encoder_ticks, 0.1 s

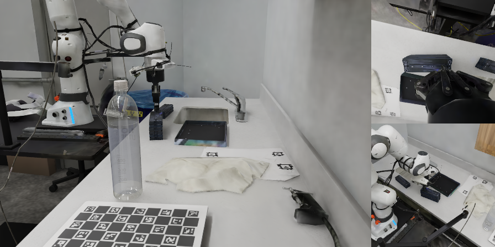R joints 15 -7 -23 -159 -6 154 -13, 380 -48 98, 0 0 -100, -18 98 0, 4. Camera 635 -1264 387, -10 95 -28, 99 11 -1
2216,1970,1785,236,1982,3801,1899,4

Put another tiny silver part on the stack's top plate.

2219,1984,1783,241,1990,3806,1893,0
